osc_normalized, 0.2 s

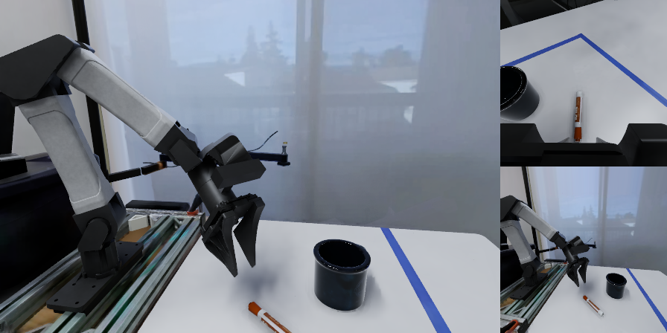R 281 1 95, 60 -51 -61, -62 -78 3, 39. Camera 375 -425 403, -17 95 -28, 99 17 -2

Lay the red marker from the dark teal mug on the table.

[0.002, 0.001, 0.002, -0.006, 0.000, -0.001, -0.04]
